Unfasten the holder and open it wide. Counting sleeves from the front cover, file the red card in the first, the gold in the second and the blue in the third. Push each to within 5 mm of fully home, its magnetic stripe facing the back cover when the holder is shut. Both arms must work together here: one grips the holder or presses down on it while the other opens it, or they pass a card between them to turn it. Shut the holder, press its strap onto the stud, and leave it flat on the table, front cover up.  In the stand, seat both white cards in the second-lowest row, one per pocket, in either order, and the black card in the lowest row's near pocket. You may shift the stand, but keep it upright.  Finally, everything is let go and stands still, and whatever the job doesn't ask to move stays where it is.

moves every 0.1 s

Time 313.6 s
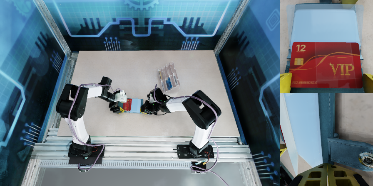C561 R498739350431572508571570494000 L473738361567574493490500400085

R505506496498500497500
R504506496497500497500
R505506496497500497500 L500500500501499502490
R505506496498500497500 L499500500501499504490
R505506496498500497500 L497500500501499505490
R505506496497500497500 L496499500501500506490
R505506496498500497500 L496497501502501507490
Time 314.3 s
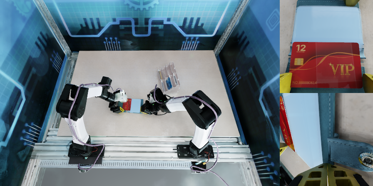C561 R498739350431572508571570494000 L472739362566575495492500400085

R505506496498500497500 L495497499501501507490
R505506496498500497500 L495497496501501507490
R505506496497500497500 L494497496501501508490
R504506496498500497500 L492496497501501508490
R504506496498500497500 L492495497501501508490
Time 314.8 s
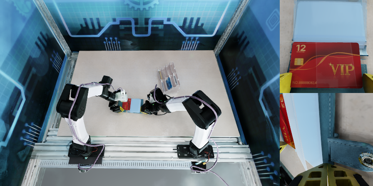C561 R498739350431572508571570494000 L471739363562578495492499400085

R505506496498500497500 L493495496501501507490
R505506496497500497500 L494495497502501506490
R505506496498500497500 L495495497502501505490
R504506496498500497500 L495495497502501504490
R505506496497500497500 L496494497502501504490
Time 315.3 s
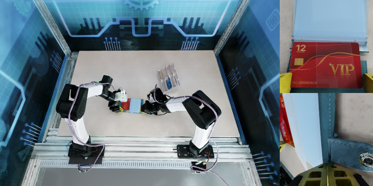C561 R498739350431572508571570494000 L470739363559581495492500400085

R505506496498500497500 L497495496502501503490
R505506496498500497500 L500496496
R504506496498500497500 L501499496
R504506496498500497500 L501501495
R505506496498500497500 L500502496
